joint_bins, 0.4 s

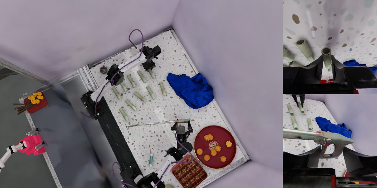R joints 7 101 55 33 -45 -31, 462 -137 173, 59 79 -16, 78 -51 37, 70. L joints 4 147 138 -81 0 -84, 490 302 44, 0 1 -100, 100 -5 0, 25. Camera 219 -13 1434, 9 13 -99, 84 -54 0

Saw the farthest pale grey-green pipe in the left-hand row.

128 128 128 128 128 128 87 115 107 111 141 129 122 0
